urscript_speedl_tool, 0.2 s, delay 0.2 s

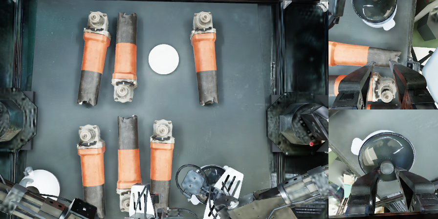R 173 748 -193, -1 100 -1, 47 1 88, 26. L 10 701 -220, 49 87 4, 9 0 -100, 25. Camera 852, 3 100 5, 100 -3 0

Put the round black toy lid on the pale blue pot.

speedl(in_tool([0.001, 0.000, 0.001, 0.00, 0.00, 0.00]), a=5) # right
rq_move(255) # right
speedl(in_tool([0.000, 0.000, 0.000, 0.00, 0.00, 0.00]), a=5) # left
rq_move(155) # left
